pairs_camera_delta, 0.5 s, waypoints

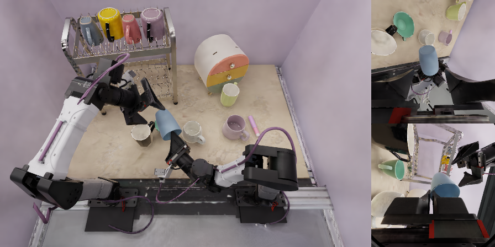R -51 48 739, -69 -65 32, -14 -31 -94, 5. L -118 -36 674, 56 11 82, 74 -51 -43, 89. Camera 858, 1 -49 -87

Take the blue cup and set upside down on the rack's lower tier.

R: position x=+1 y=-2 z=-6 rotation rx=-0.1 ry=-1.5 rz=+0.9 grip=-5 | L: position x=+3 y=+2 z=-1 rotation rx=-1.2 ry=+0.4 rz=-0.6 grip=+1
